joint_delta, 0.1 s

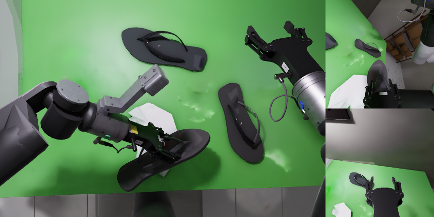R joints -9 12 4 -126 10 62 6, 461 -219 242, 79 13 -60, 14 -99 -3, 70. L joints -29 39 69 -93 -57 45 -41, 224 -37 108, -35 -78 -52, -65 -20 73, 60. Camera 302 32 689, 2 -9 -100, -1 -100 9

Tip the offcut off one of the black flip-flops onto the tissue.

R500500500500500500500499 L499500502508500494492460
